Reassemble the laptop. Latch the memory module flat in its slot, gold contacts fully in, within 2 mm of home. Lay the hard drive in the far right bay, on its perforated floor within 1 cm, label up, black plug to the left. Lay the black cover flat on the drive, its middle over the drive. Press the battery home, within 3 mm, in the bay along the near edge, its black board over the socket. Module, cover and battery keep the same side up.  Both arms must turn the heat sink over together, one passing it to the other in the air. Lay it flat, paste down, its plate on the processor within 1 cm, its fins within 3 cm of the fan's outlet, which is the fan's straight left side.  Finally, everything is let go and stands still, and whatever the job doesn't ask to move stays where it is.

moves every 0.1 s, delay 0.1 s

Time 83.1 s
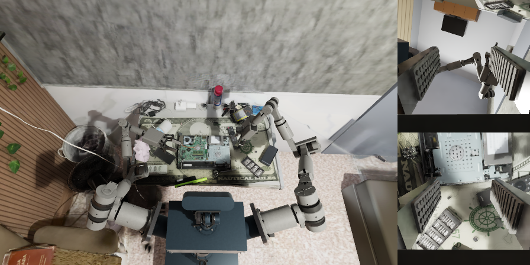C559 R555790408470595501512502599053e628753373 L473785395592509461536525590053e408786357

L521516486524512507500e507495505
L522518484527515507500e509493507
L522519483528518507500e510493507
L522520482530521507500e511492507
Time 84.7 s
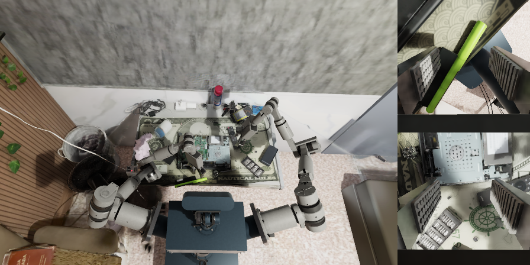C559 R555790408470595501512502599053e628753373 L499818367512597480566477429053e429773365

L503511490512527505500e511495500
L502510492510523504500e510495500
L502507494508518503500e506496500
L500505495505513503500e505497500
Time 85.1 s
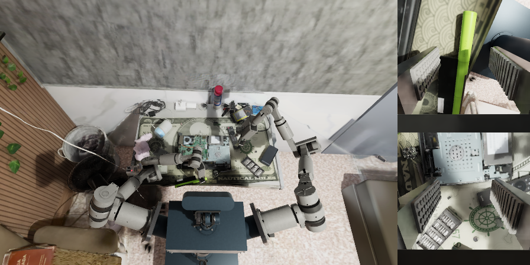C559 R555790408470595501512502599053e628753373 L500822363502600497531496405053e433771365

L500503497503507501500e503498500
Le501500500
hold
hold
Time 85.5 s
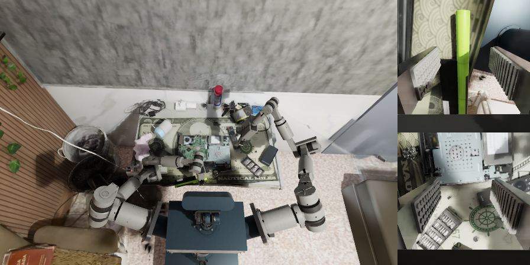C559 R555790408470595501512502599053e628753373 L501823362501600499525499403053e434770365

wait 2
L500506500500500501495
L499512500500500500495
L499508500e492492509
L499507500499500500494e493487513
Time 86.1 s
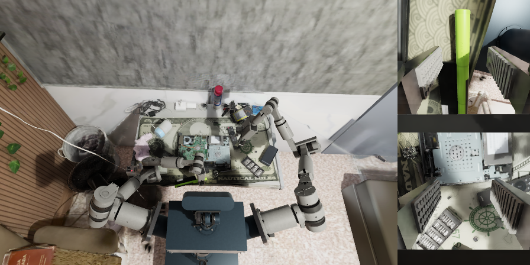C559 R555790408470595501512502599053e628753373 L501826361501600499525499403048e434771365

L497509503501500501495
L498512501501500501495
L499514500
L499509500e495491508
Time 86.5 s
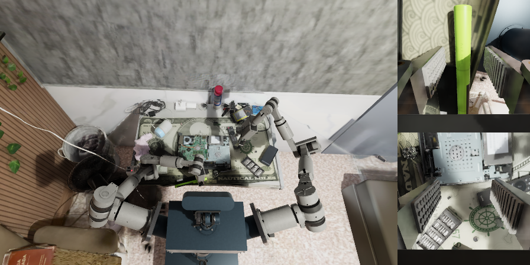C559 R555790408470595501512502599053e628753373 L501830362501600499524499403042e431768367

L499505500e495487512
L498503503
L500502501500500500460
L500501500500500500460
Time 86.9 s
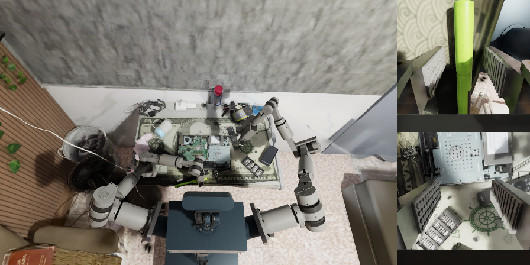C559 R555790408470595501512502599053e628753373 L500832362501600499524499403036e430766369

L500500500500500500471
L500500500500500500483
L500500500500500500483
L500500500500500500483
L500494500
L501488499
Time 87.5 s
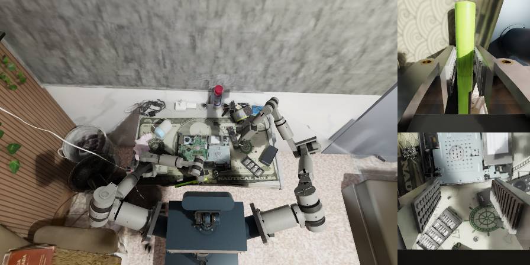C559 R555790408470595501512502599053e628753373 L500832362500600499524499403018e430766370

L502490499e501485510
L502489500e500482512
L499486503
L500491502
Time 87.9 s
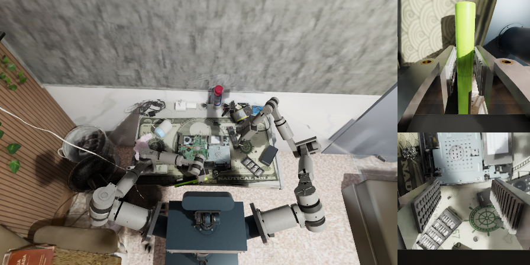C559 R555790408470595501512502599053e628753373 L500827362500600499524499403018e431760373

L501492500
L500488500e500484509
L500491500e499483510
L500491502
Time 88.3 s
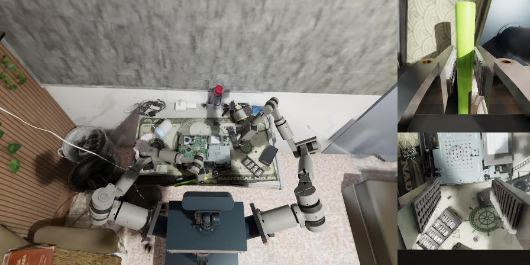C559 R555790408470595501512502599053e628753373 L501823361501600499524499403018e431756375

L500488501
L500491501
L501497500e499492504
Le499493504
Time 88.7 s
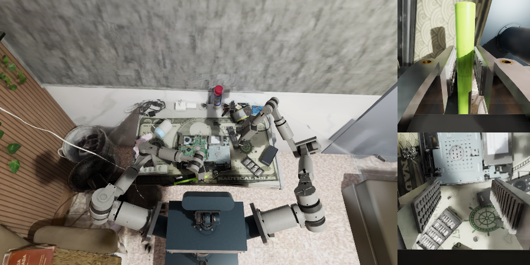C559 R555790408470595501512502599053e628753373 L500820362500600499524499403018e431754377

hold
hold
hold
hold
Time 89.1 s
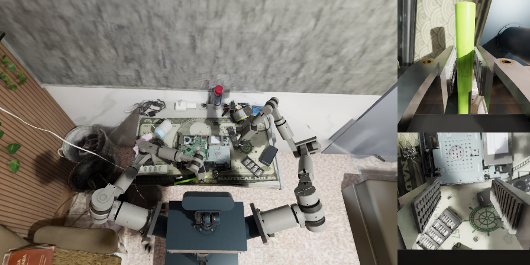C559 R555790408470595501512502599053e628753373 L500820362500600499524499403018e432751378

hold
L503501506501502500490e502496501
L513503523505507501490e509485504
L521504542510513501490e517473506
L524501555513516502490e519467506
L521498554513514503490e519469504
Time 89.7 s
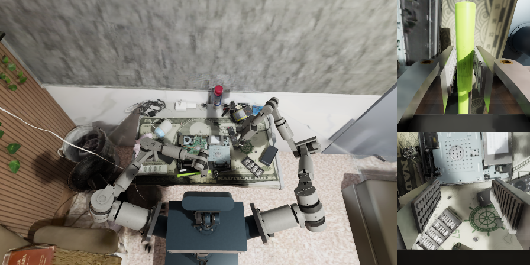C559 R555790408470595501512502599053e628753373 L507822374500600509510509401018e436745379

L514496538509509502490e513479502
L504497516504503501490e504492501
L500499503
hold
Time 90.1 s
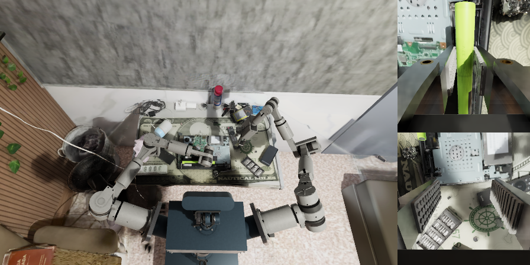C559 R555790408470595501512502599053e628753373 L513821387500598520499520402018e441737380

hold
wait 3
L500502500
L500503500
L500503500
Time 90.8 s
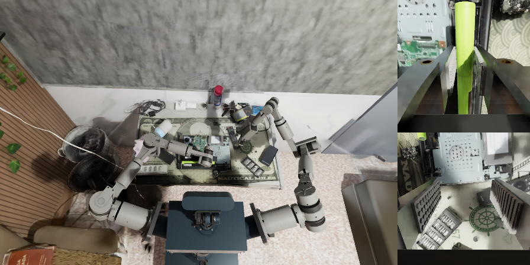C559 R555790408470595501512502599053e628753373 L512821387500598520499520402018e441737380

L500503499
L500503499
L500503500e499493502
L500503500e499491503
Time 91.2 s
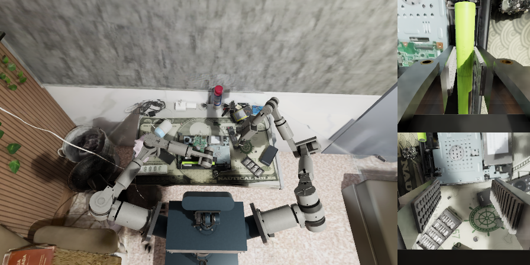C559 R555790408470595501512502599053e628753373 L513822386500598520499520402018e441738380

hold
L499501500
L500502499
L500502500
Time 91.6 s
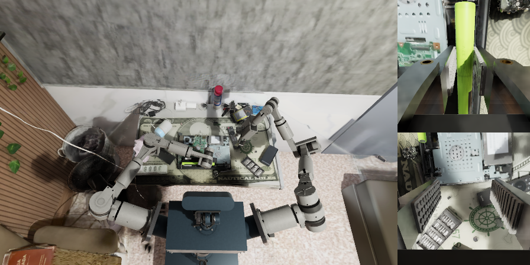C559 R555790408470595501512502599053e628753373 L512824386500598520498520402018e441736380

L500502500
L500502500e500493502
L500502500e500492502
L500501501
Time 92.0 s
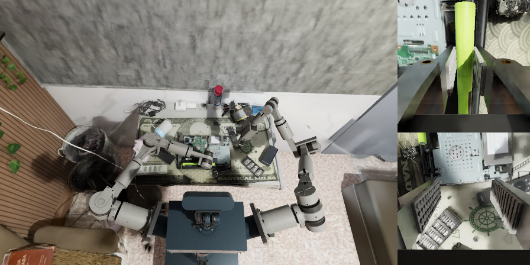C559 R555790408470595501512502599053e628753373 L513824386500598519499519402018e441735380

L500502500
L500502500500501500490
hold
hold
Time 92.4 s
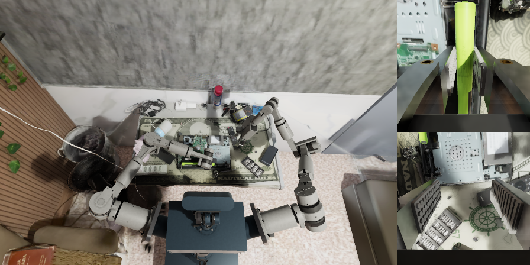C559 R555790408470595501512502599053e628753373 L512825386500598520498520402018e441735380

hold
hold
L499503501
L499505501
L499505501
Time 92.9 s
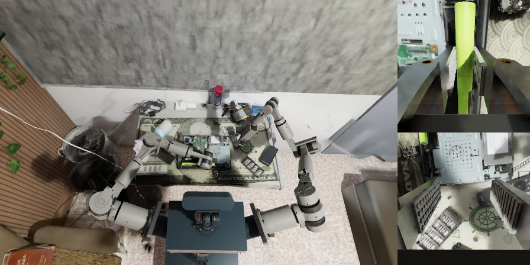C559 R555790408470595501512502599053e628753373 L512826386500598520498520402018e441735380

L500504501
L500504500
L500503500
L500501500500500500514e500494501
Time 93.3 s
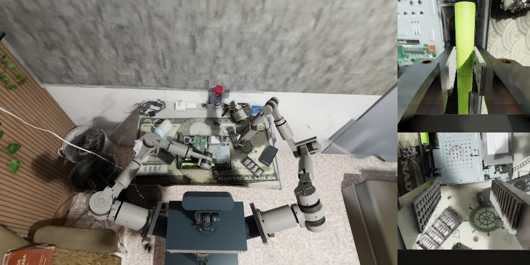C559 R555790408470595501512502599053e628753373 L512828386500598519498519402018e441736380

L500500500500500500510e500494502
L499499501501500500509
hold
hold
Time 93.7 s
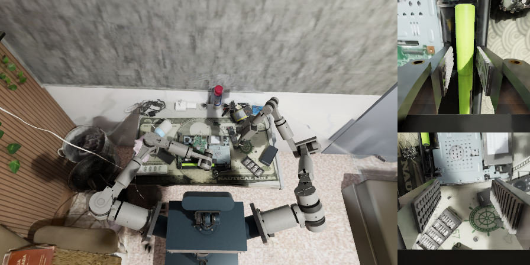C559 R555790408470595501512502599053e628753373 L512828386500598520498520402026e441735380

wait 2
L500495501
L500491500
L500491501
L500491500
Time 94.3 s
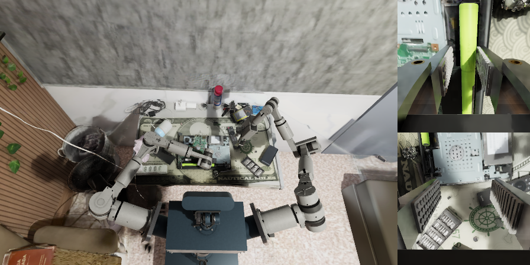C559 R555790408470595501512502599053e628753373 L512826387500598520498520402026e441734381

L500495500
hold
hold
hold
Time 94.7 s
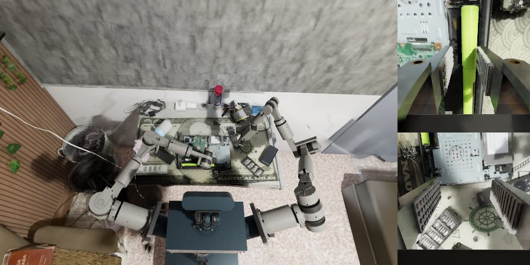C559 R555790408470595501512502599053e628753373 L512824387500598520498520402026e440733381

L494500500496500500493
L488500500493500500493
L492500501496500500494
L492500500495500500493
L488500500493500499493
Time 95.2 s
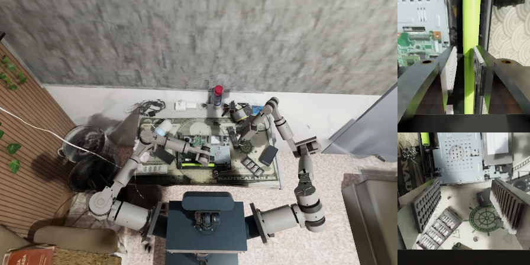C559 R555790408470595501512502599053e628753373 L508824386500599511497511401016e436733383

L492500501496499499495
L492500501496499500496
L489499500493500500500
L492499500496500500500
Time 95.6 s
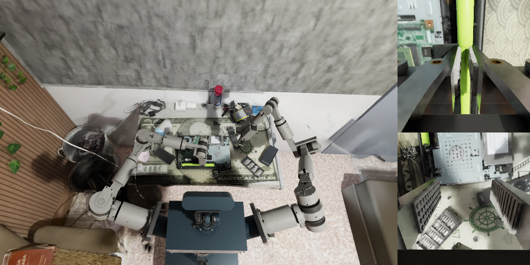C559 R555790408470595501512502599053e628753373 L504824386500600504497504400005e433733384

L495503500498500500496
L495507500497500500500
L497508500
L499507499
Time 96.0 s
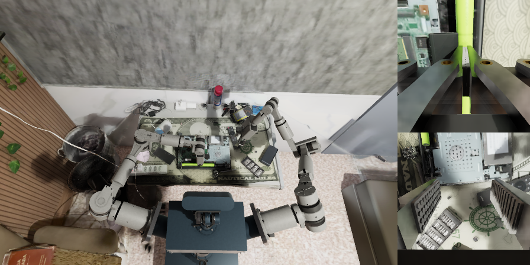C559 R555790408470595501512502599053e628753373 L502825387500600500498500400000e430734384

L500504499e501497500
Le501496501
L499494501
L499488500
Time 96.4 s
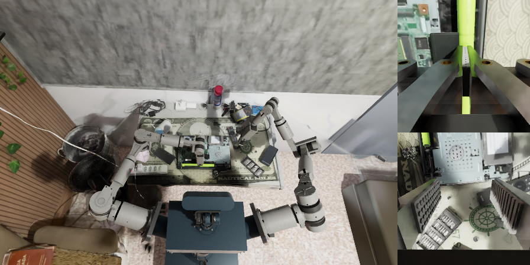C559 R555790408470595501512502599053e628753373 L502826387500600499498499400000e430734384

L500492501
L501492501500500500533
L500489500500500500533
L500487500500500500540
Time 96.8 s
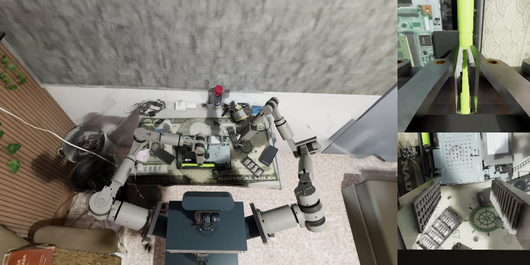C559 R555790408470595501512502599053e628753373 L502822387500600499498499400014e430732385

L500487500500500500540
L501493501500500500540
L501499501500500500531
L500500500500500500515
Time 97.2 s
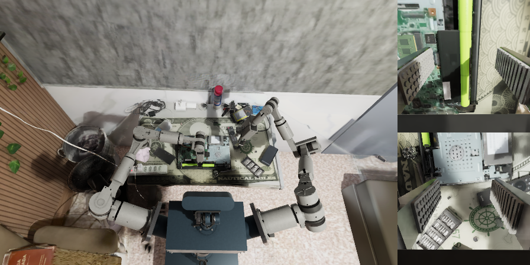C559 R555790408470595501512502599053e628753373 L502818387500600499498499400070e430729385

L500500500500500500505
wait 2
L499500500e498501500
L497500501499502499500e494502501
L494501503497503498500e490504501
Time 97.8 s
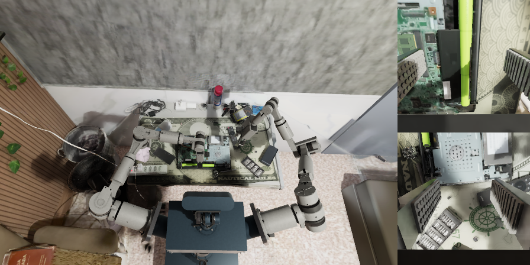C559 R555790408470595501512502599053e628753373 L501818387500600499497499400078e429730386

L491502505495503498500e486507501
L488502507495504497500e483510501
L485502508494505496500e478511501
L482503508493506495500e475512500
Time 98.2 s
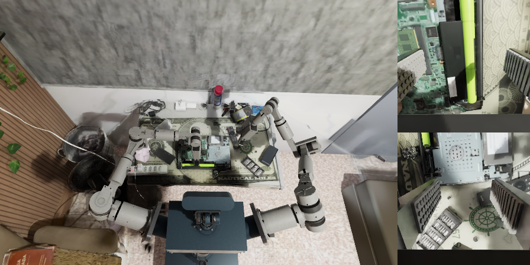C559 R555790408470595501512502599053e628753373 L498819389504600492490492401078e422733386

L479503509493506494500e472514499
L476504510493506493500e469515498
L473504511493507492500e467515497
L470504512494507491500e466515495
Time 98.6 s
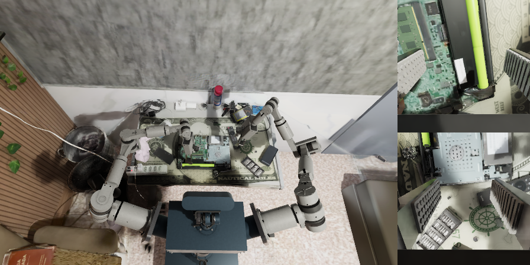C559 R555790408470595501512502599053e628753373 L489820394512597480477483404078e410738386

L468505512495506490500e465515493
L466505511495507490500e465514492
L464505511496507490500e466513490
L463504511498505489500e465512488
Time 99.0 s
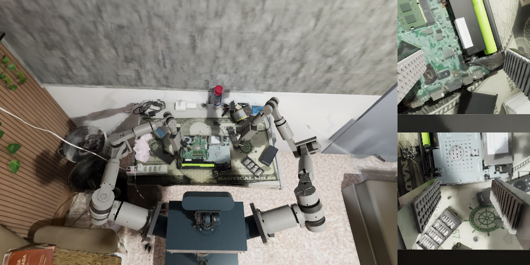C559 R555790408470595501512502599053e628753373 L475822399523593471463481409078e395744383

L463504510499505489500e465511487
L463504509499505490500e469510487
L463503508500504490500e470508486
L465503507502504490500e471507486
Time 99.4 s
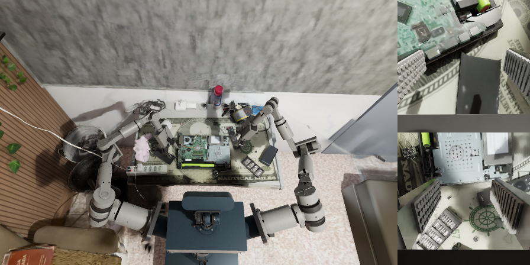C559 R555790408470595501512502599053e628753373 L460823404535587466452486414078e381749379

L467502505502503492500e474506486
L470501504502503493500e479504488
L474501504502503494500e482503489
L479501502502501495500e485503491
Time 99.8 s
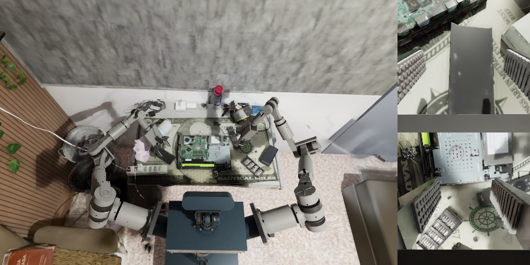C559 R555790408470595501512502599053e628753373 L447823407544583466445495416078e371751373

L486501501502501496500e488502492
L491501501e495501496
L496500501e499500499
hold
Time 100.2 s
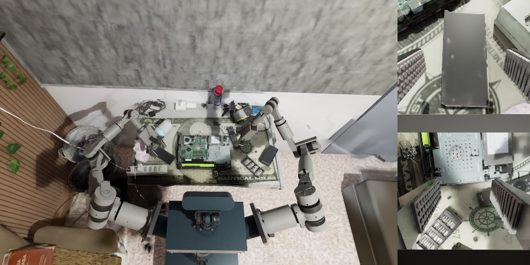C559 R555790408470595501512502599053e628753373 L441824408548582467444499417078e367751371

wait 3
L500504500
L499507500
L499507500
L500506500
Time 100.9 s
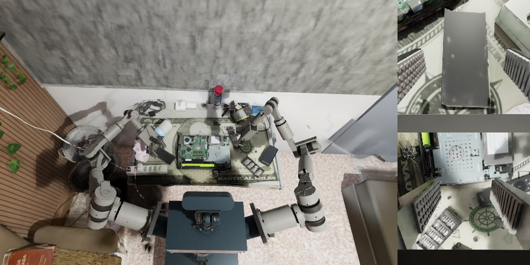C559 R555790408470595501512502599053e628753373 L441825408548582467444500417078e367752371

L500504500
L500504499
L500504500
L500504500
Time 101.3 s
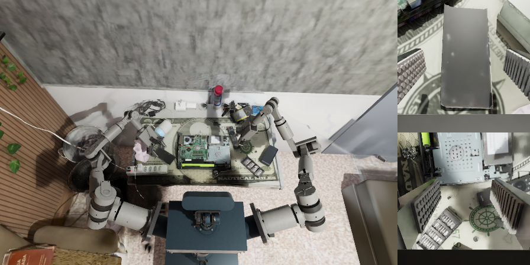C559 R555790408470595501512502599053e628753373 L441826408548581468444500417078e367753371

L500504500
L499504500
L500504500
L500503499
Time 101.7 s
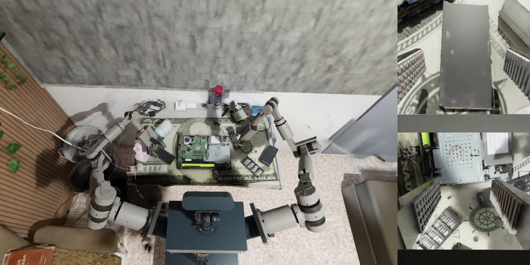C559 R555790408470595501512502599053e628753373 L441828408548581468444500417078e368753370

L500502499
L500502500
L500502500
L500502500
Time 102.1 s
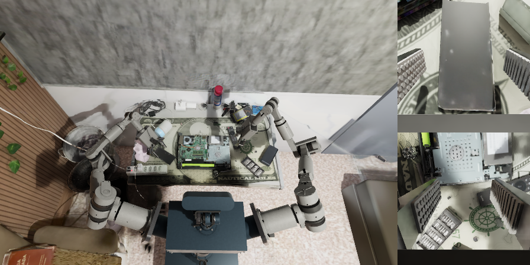C559 R555790408470595501512502599053e628753373 L441829408548581468444500417078e368754370

L499503500
L500503500
L500502500
L500502500
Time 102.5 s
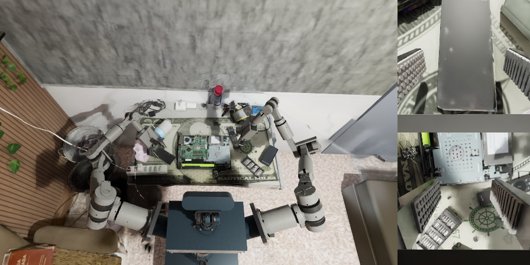C559 R555790408470595501512502599053e628753373 L441830408548581468444500417078e368754370

L500503500
L500503499
L500502500
hold
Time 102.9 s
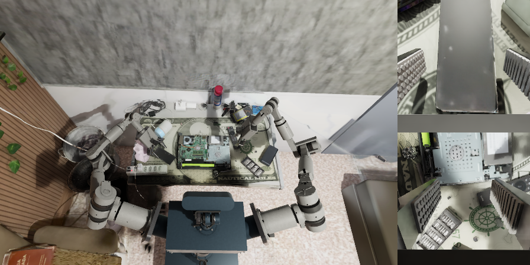C559 R555790408470595501512502599053e628753373 L441831408548581468444500417078e369755370

hold
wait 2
L499506499
L498512499
L499508499
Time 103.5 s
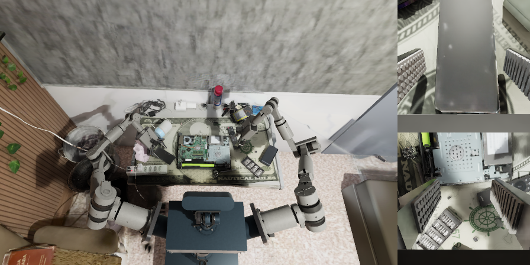C559 R555790408470595501512502599053e628753373 L440834408548581468444500417078e369755370

L500504500
L500505500
L500503500500500500495
L500501500500500500495
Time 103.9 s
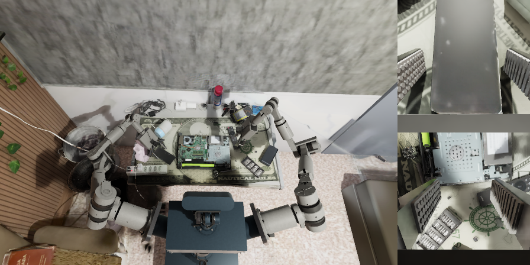C559 R555790408470595501512502599053e628753373 L440834408548581467444500417079e370756370

L500502499500500500495
L500502500500500500509
L498503499500501501495
L499501499500501500495
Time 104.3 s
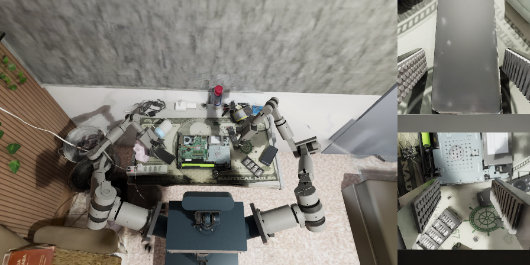C559 R555790408470595501512502599053e628753373 L440834408549581467444500417077e370756370

L500502500500500500495
L500496500500500500509
L500490500
L500491500500500501495
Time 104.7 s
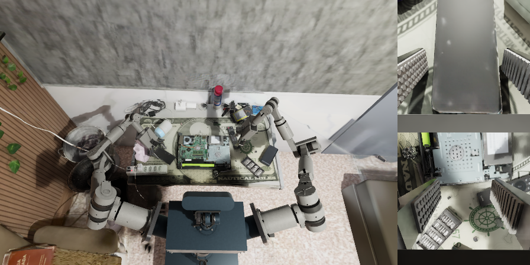C559 R555790408470595501512502599053e628753373 L440834408548581467444500417075e370756370

L500490501500500500495
L500487501500500500495
L500487500500500500495
L500486500501500500495
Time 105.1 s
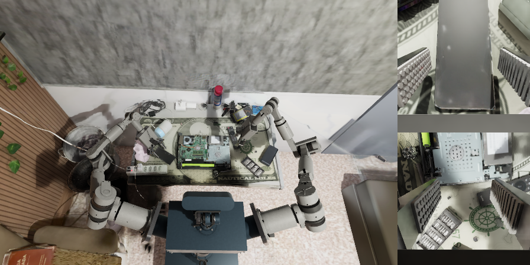C559 R555790408470595501512502599053e628753373 L440830408547582467444499417069e368754371

L499487500500500500495
L499487501500500500495
L500486501500499500495
L500486500500500500495
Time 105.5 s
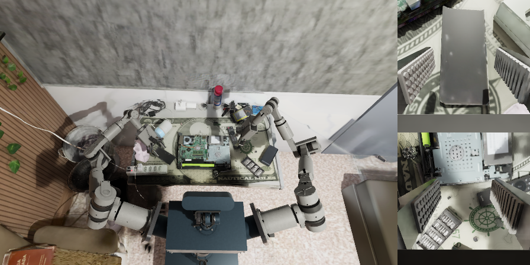C559 R555790408470595501512502599053e628753373 L440824408547582467444499417061e367752371

L500493501500500500495
L500498501500500500495
L500500500500500500495
hold
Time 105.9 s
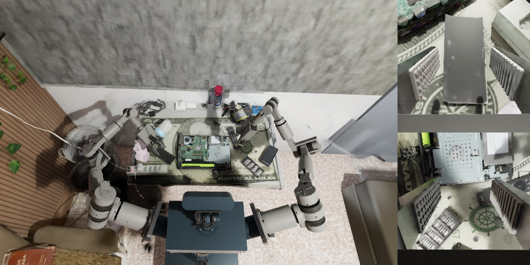C559 R555790408470595501512502599053e628753373 L440821408548581467444500417054e366750371

hold
L500506500500500500507
L500511499500500500507
L499508499500500500506
L499508499500500500511
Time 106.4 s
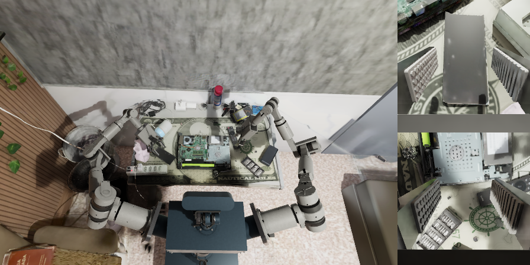C559 R555790408470595501512502599053e628753373 L440823408548581467444500417058e366751371

L500510500500500500510
L500508500500500500508
L500506500500500500512
L500507499500500500511
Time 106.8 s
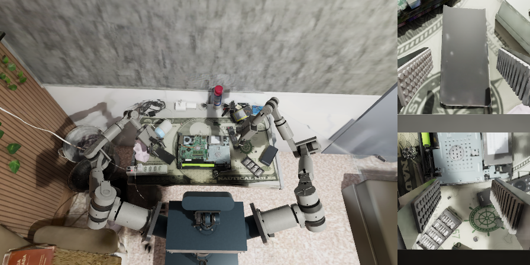C559 R555790408470595501512502599053e628753373 L440826408548581467444500417069e367753370

L500507499500499500508
L500506500500500500505
L500506500
L501505500
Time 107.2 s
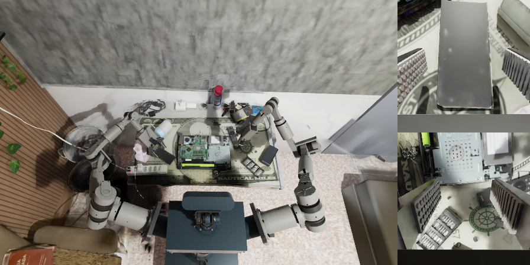C559 R555790408470595501512502599053e628753373 L440829408548581467444500417077e367754370

L500505500
L500505499
L500503499
L500503500
